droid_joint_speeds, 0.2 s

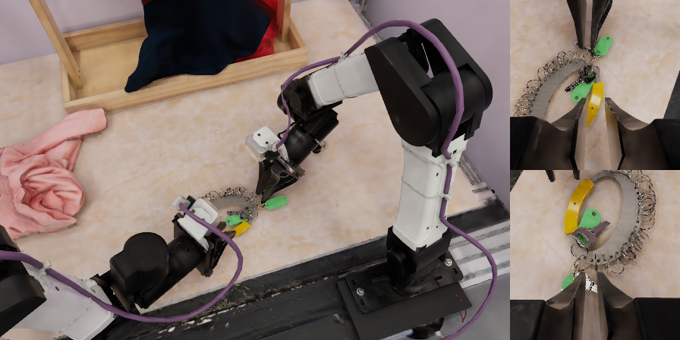R joints 13 108 57 -52 -59 -106, 233 -118 31, -32 81 -49, 93 37 0, 13. L joints -66 97 14 69 -6 -1, 166 -26 58, 49 -84 -24, -87 -50 0, 20. Camera -118 3 724, 50 -15 -85, -30 -95 -1

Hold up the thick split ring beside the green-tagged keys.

[0.00, 0.00, 0.00, 0.01, 0.01, 0.01, 0.86, 0.00, 0.00, 0.00, 0.00, 0.00, 0.00, 0.78]
